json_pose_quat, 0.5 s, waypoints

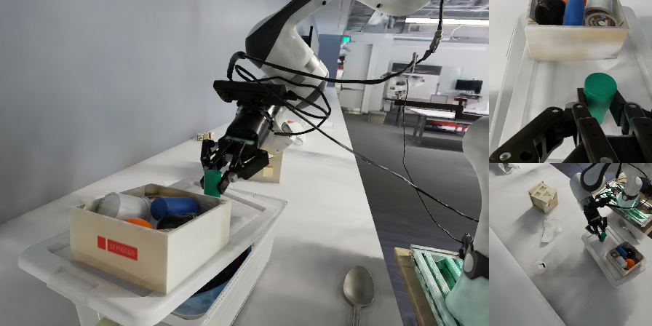R 522 151 154, 15 85 -50, 98 -17 0, 29. Camera 354 611 341, 24 -93 -29, -96 -27 7
{"arm": {"position": [0.522, 0.151, 0.154], "rotation": [0.321, -0.663, -0.556, -0.385], "gripper": 0.029}}

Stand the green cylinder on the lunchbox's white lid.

{"arm": {"position": [0.524, 0.150, 0.156], "rotation": [0.321, -0.664, -0.555, -0.385], "gripper": 0.000}}
